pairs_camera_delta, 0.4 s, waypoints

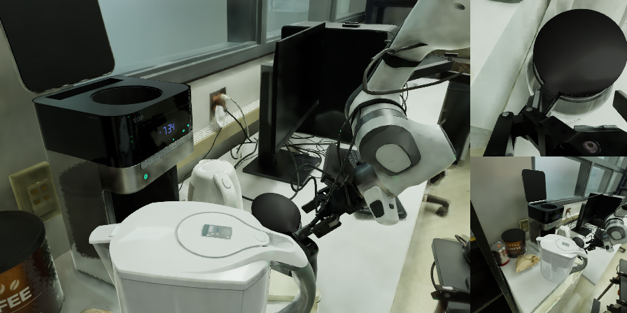R 152 151 816, -68 52 52, 28 -47 84, 88. Camera 654, 0 -90 -44

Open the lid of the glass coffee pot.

position x=+1 y=-9 z=-3 rotation rx=-0.7 ry=+0.5 rz=-0.6
